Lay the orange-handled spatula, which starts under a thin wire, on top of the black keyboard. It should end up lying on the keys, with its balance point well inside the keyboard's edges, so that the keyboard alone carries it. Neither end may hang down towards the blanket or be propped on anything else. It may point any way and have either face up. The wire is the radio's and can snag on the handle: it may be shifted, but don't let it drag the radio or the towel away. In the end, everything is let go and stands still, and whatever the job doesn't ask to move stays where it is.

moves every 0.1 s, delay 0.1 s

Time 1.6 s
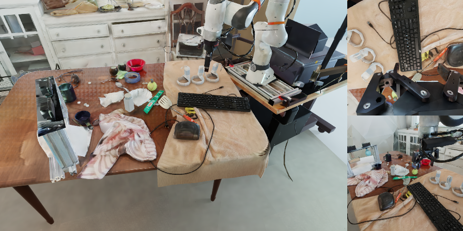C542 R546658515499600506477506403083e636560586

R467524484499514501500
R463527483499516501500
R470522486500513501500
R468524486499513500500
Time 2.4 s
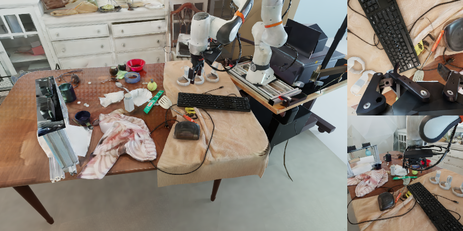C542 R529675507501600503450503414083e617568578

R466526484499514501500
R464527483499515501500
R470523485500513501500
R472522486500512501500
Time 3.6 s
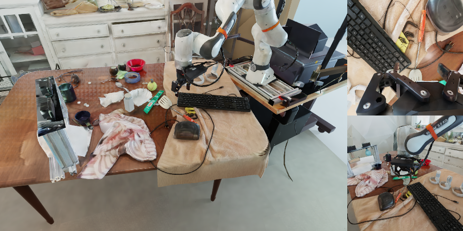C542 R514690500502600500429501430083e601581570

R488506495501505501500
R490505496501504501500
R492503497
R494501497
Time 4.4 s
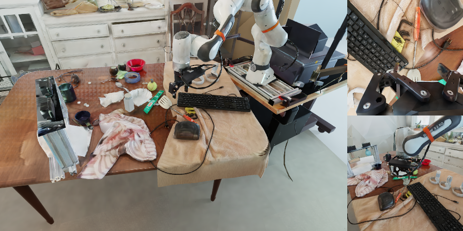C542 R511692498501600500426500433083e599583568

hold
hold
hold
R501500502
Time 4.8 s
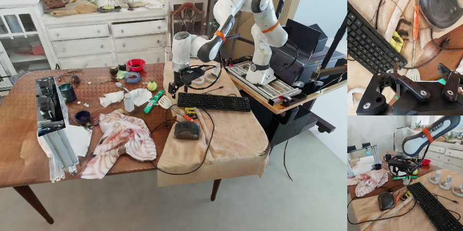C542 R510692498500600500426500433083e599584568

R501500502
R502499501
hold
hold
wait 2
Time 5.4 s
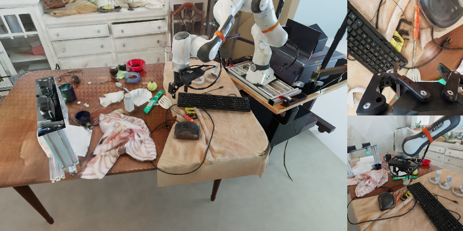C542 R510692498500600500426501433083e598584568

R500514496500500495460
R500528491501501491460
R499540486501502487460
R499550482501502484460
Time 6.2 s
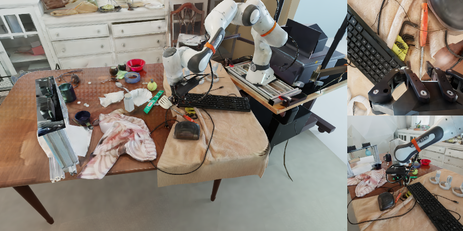C542 R512710497521597508426521436026e588601561

R497523487496499496490
R498517490496499497500
R499513491496499498500
R500511493496499498500
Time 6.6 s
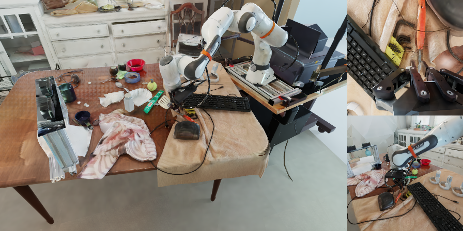C542 R511716495522597508426522436016e586608559

R500510493496499498500
R500511493496499499500
R499511493496499499500
R499511493495499499500
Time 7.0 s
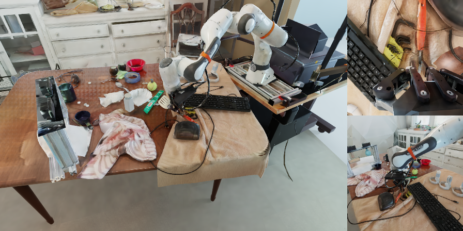C542 R512719495523597508426523436016e585610559

R499510493495499499500
R499509493495499499500
R499509493496499499500
R499509493496499499500
R499509493496499499500
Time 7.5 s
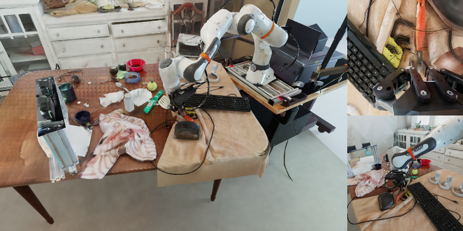C542 R511719495523597508426523436016e585610558

R500508494496499499500
R500508495496499499500
R501507497
R501506499
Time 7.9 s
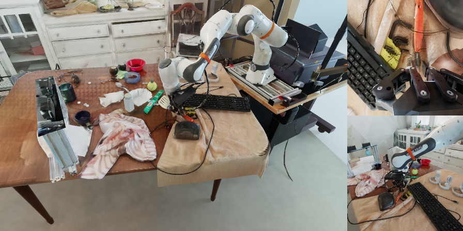C542 R511720494524597506427522435016e585611558

R501506499
R501506499
R501506499
R501506499
R501506499
R501506499
R501506499
R501506499
R501506499499500500484
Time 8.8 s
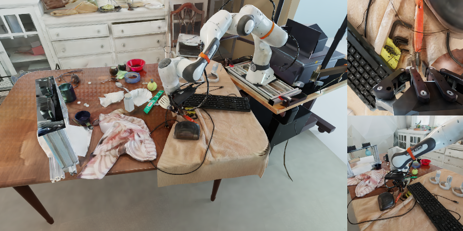C542 R511720494524597505427522435016e585611559

R501506499499500500484
R501506499500500500486
R501503501500500500495
R501503501500500500495
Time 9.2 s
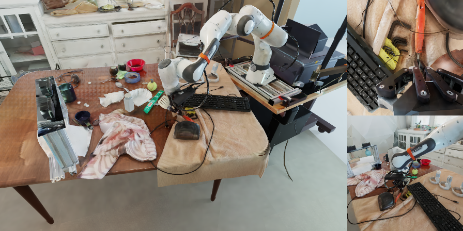C542 R511720493524597504427521434005e585611559

R501503501500500500495
R501503501
R501503501
R501503501
R501503501
R500495502498499505495
R499487502495498510495
R498480503492499517495
R498473505491500523495
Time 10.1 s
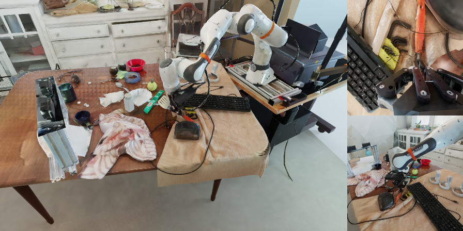C542 R511720493519598501427515433005e586607560

R495468510495502521495
R495464516500503516495
R490465527504508511495
R484468534506511508495
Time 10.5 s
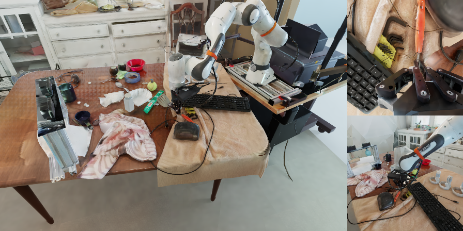C542 R508717493505600495425500434005e589598563

R479475539505511508495
R476481541503510508495
R478483535500509507495
R482482529498508505495
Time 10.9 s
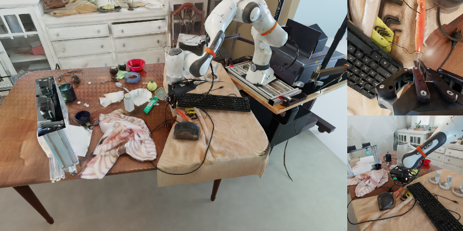C542 R501715502498600497420497441005e590595565

R490478516493508501495
R497474504489508498495
R506473489485505495495
R513473478484502495495
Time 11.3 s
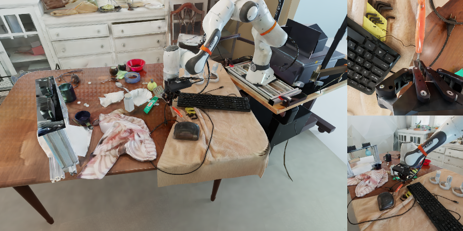C542 R496714506498599488415492448005e588595569

R521476469483499494495
R527478463483496494495
R531479460482492493495
R532479460482489492495
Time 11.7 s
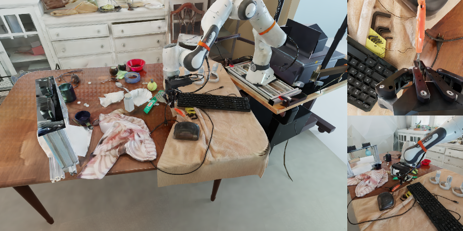C542 R501711497505596473415490449005e587595572

R524481470486491494495
R526481473487489492495
R530480472488487490495
R527479475490488491495
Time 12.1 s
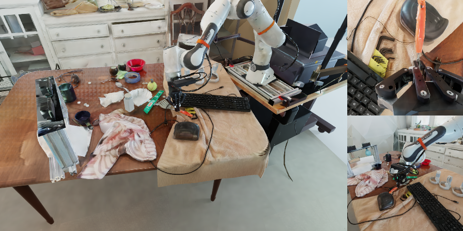C542 R509709486515590460419488443005e586596574

R528476474491487492495
R531473474491487492495
R528474478493488493495
R528473479495490495495
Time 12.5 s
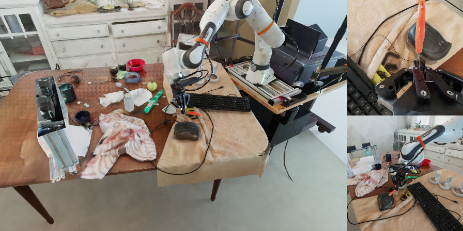C542 R518707479527585454425489435005e584598575

R526473482497492497495
R526473483499493498495
R528463486502492501495
R530453488504490504495
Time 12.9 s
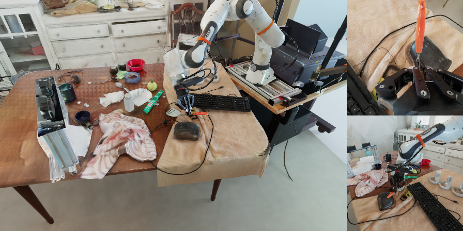C542 R525703472533581453430488430005e585597574

R524456495505492505495
R518465502505494504495
R512477510506496503495
R509486514506498502495
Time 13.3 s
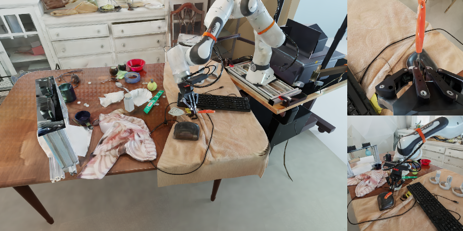C542 R529695467533582454434486426005e588594573

R507489514505498501495
R507489513505499501495
R506488511505499501495
R504489509504500501495
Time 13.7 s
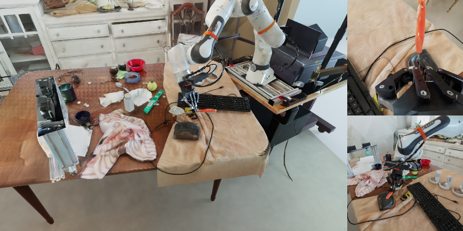C542 R530694469534584457435487425005e589592573

R503493505
R501498502
hold
R499504499
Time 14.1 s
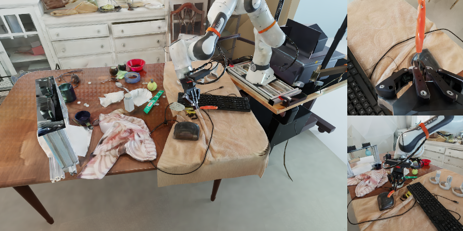C542 R532691471533585459436489424005e591589574

R499503498
R498502497
R498501496
R498501496
R498501496
R498501496
R498501496
R498501496
R498500496
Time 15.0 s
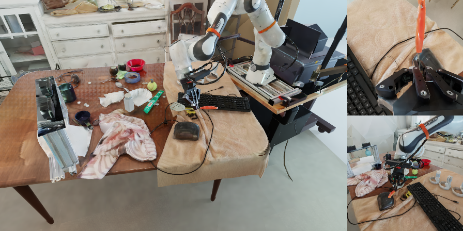C542 R532692471533585460435489424005e591589574

R498499496
R498499497
R498499498
hold
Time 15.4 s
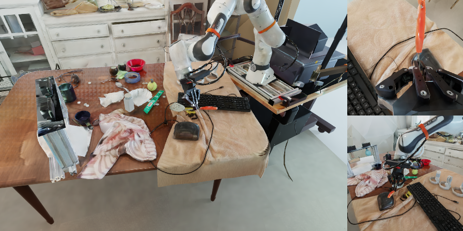C542 R531692471533585459435489424005e591589574

hold
hold
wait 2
R510501512501495503495
R519501524503491507495
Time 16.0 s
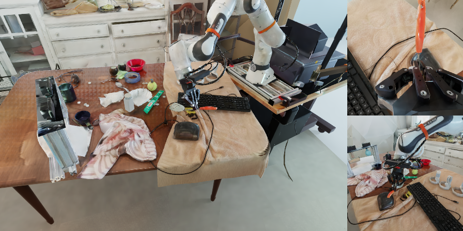C542 R531692470533585459436488424005e591589574

R521501527504491508495
R529500537506489510495
R534499544506487512495
R531499543506488511495
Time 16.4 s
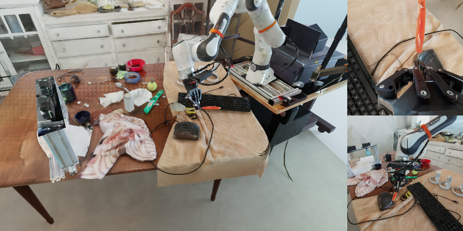C542 R535693474530588464443486419005e594586574

R534501547506488512495
R535503550505487513495
R535504550505487513495
R537506553505487513495
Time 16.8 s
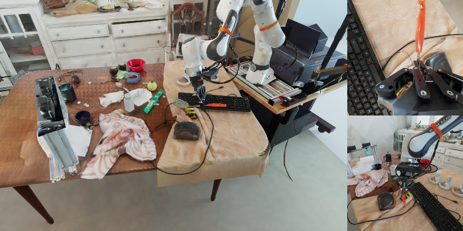C542 R542695482525592470455483412005e601578577

R538506555505486514495
R536506552504487513495
R536507553504488513495
R536508554504488513495
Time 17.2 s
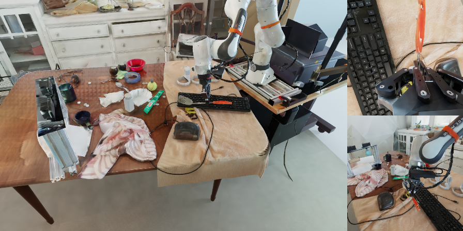C542 R551698492517595475469481407005e610571580

R532507548503490511495
R532509549503490511495
R532511549502491510495
R530511545501492509495
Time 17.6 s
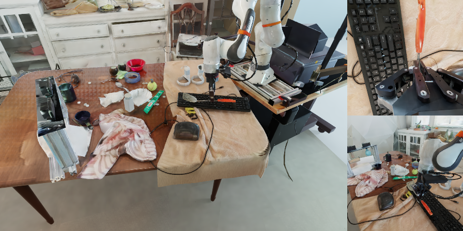C542 R560702503509597478482480404005e619566582

R528512543501493508495
R525512540501494508495
R521510536501495507495
R517511531502496505495
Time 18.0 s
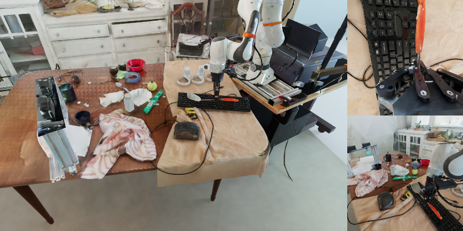C542 R566707511505597478490478403005e623564583

R513510526502498504495
R509508521501499503495
R507508517
R506508515
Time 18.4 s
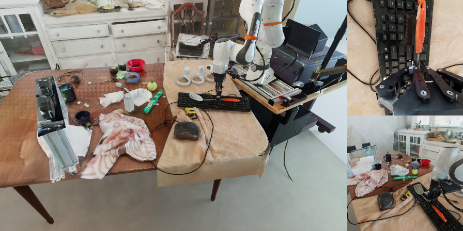C542 R569710515503598478492479403005e624564583

R505509513
R504507512
R503508510
R502509510
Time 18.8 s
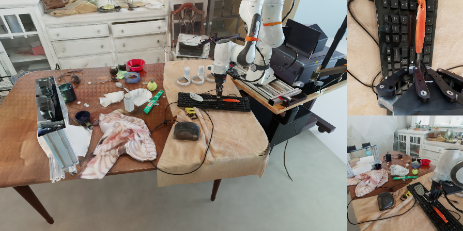C542 R569712516502598478492479403005e623564583

R502509510
R502508510
R502506511
R501504511
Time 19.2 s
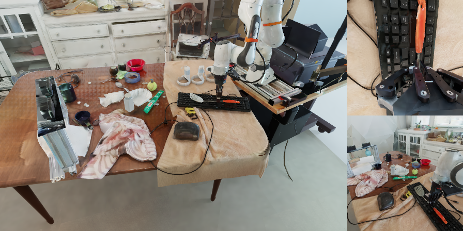C542 R570714516502597478492478403005e622565583

R501502511
R501502511
R501502511
R501502511
R501502510
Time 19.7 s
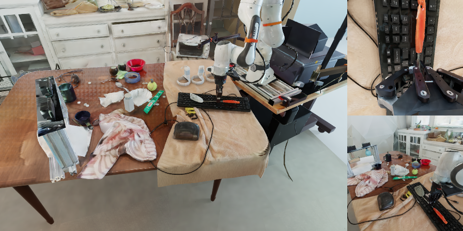C542 R570714516502597478493478403005e621565583

R501501508
R501500506
R501499503
R501498501
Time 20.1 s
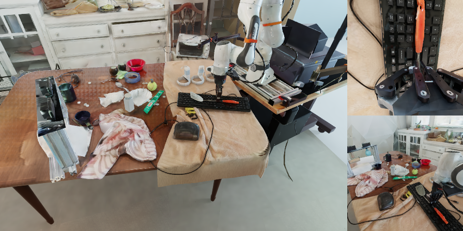C542 R570715518502598479493479403005e621565583

R501498500
R500498499
R500497498
R499497498
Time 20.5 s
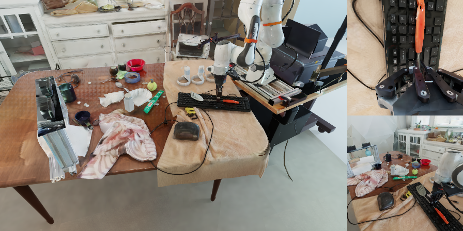C542 R570715519502598479493479402005e622565583

R500498497
R500498498
R501499498
R501500498
R501500498500500499521
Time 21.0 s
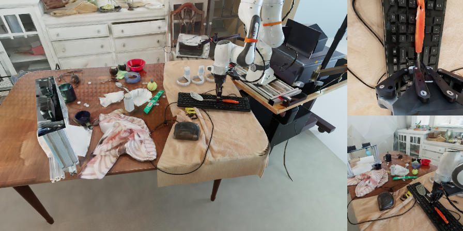C542 R570714519501598479493479402005e622564583

R501500498500500499521
R501500498500500499520
R501500498500500499512
R500500498
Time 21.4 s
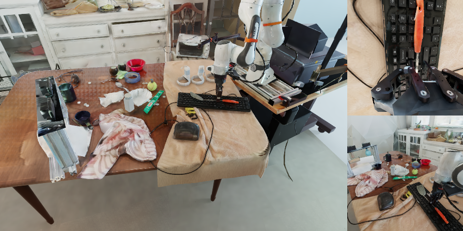C542 R570714519501598479493479402024e622564583

R500500498
R500500498
hold
hold
